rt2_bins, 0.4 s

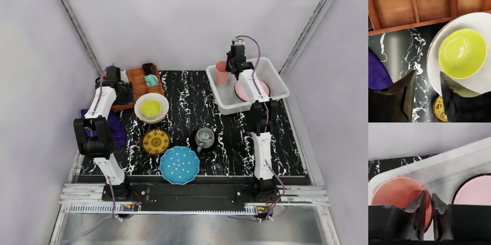R 646 -219 178, 85 -5 -53, -8 -100 -3, 8. L 430 308 142, 53 -10 -84, 11 -98 19, 31. Camera -186 23 975, 51 1 -86, 1 -100 -1

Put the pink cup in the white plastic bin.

0 128 127 121 132 125 128 255 128 128 128 128 128 128 159
